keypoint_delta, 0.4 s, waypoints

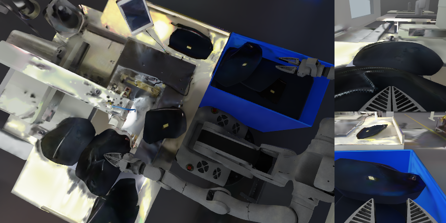R 701 1429 527, -81 46 37, 42 0 91, 47. L -354 1395 -43, -90 34 28, 29 -1 96, 0. Camera 1462, 0 99 15, 100 0 0

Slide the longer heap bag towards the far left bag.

R483494501499501494502501503 L510511497503505498503505498
